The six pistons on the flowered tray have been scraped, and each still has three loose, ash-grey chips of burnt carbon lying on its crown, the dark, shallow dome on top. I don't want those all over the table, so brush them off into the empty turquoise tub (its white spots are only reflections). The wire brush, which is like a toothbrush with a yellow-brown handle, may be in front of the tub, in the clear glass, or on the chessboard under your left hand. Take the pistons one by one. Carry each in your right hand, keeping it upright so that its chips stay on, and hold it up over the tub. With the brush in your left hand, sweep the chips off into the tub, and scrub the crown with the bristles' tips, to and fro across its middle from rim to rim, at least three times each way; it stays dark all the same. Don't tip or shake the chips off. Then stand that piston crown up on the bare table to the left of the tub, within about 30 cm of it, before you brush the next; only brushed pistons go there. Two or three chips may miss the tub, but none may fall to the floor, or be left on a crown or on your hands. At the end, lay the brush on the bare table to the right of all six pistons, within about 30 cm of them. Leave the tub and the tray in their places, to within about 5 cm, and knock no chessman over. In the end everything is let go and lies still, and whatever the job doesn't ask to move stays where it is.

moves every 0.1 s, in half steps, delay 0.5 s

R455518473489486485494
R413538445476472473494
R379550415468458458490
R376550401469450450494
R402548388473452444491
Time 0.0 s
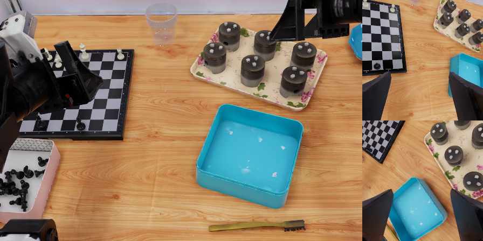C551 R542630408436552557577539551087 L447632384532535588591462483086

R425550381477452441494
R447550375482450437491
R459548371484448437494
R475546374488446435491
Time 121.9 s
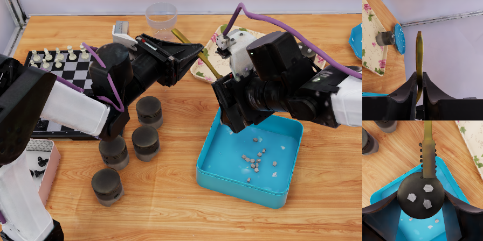C551 R516658385453564561578499562056 L500640414563497578510401488007

hold
R502500502 L523506481498508500494
L544510463498514500494
L565510446498520500494
R502498504 L572510438498524502494
R502498504 L523508481498508502494
L473506524500492502494
R506500506500504500490 L435502556496480498494
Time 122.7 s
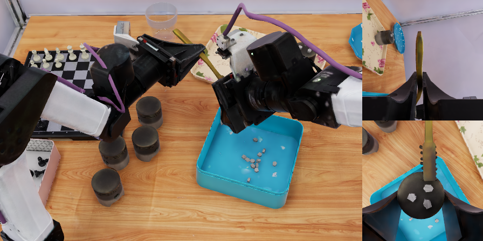C551 R516658385453564560578499562056 L502640413564497577510401488007

R511500511 L418500569492476494494
R523500521500510500490 L437504550496482498494
R532500528500514500490 L466506528500490504494
R525500521500510500490 L511506491502504504494
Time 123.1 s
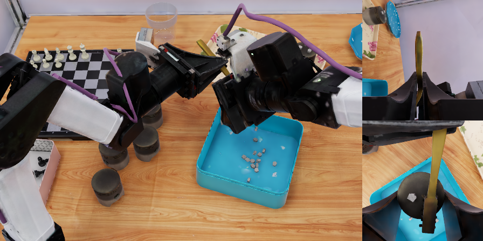C551 R516658385453564560578499562056 L512641404572497569508401487007

R513500511500506500490 L540506470502512504494
R502500504 L561504449500520502494
L574506438500524502494
R490500495500498500490 L525508477500510504494
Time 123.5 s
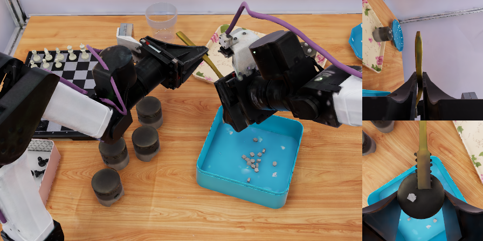C551 R518658386454564562580499560056 L502641413564497577508401489007

R479500485500494500490 L477508523498494504494
R481500487 L435504556494480498494
R483500489 L416502571490474493494
R490500493 L462504532496488500494
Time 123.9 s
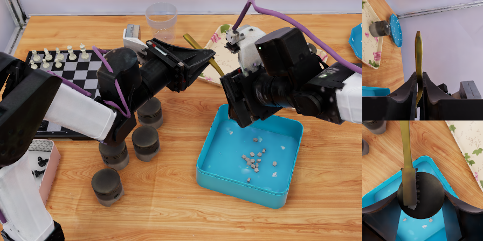C551 R520658388456564563581499558056 L508640408569496573508401487007

R494500498 L517506487500504504494
R494500498 L563506448502520504494
R494500498 L585506425502528504494
R494500498 L532506472500512504494
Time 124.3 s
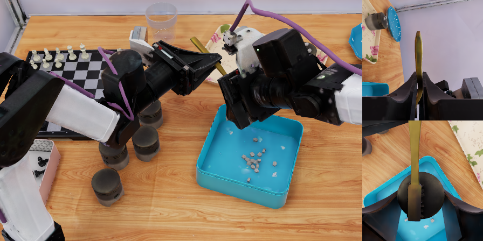C551 R519658387455564562580499560056 L507641408569496572508401488007

R496500500 L473506524500492504494
L430506564498478502494
L411504577500472502494
L437504554500480502494
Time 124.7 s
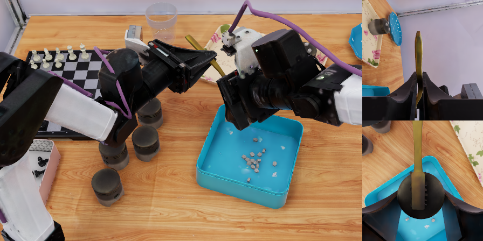C551 R519658386454564562580499560056 L509641407570496572508401488007

L462506532500488504494
L483508515498494504494
L487508511
L489506509
